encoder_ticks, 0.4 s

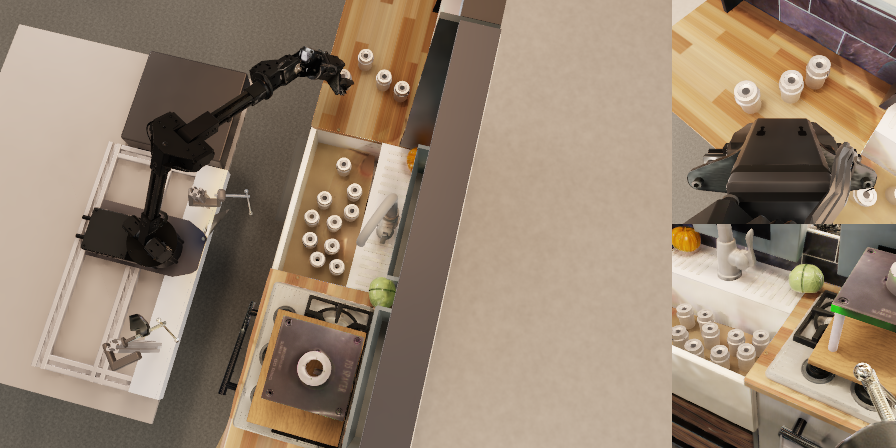R joints 60 31 -11 -23 35 38, 276 420 106, 51 39 -77, 61 -79 0, 34. Camera 399 -114 1241, -5 20 -98, 97 24 0
2732,2404,1926,1791,2441,2479,34

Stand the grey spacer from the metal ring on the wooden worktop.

2799,2599,1654,1834,2492,2427,0
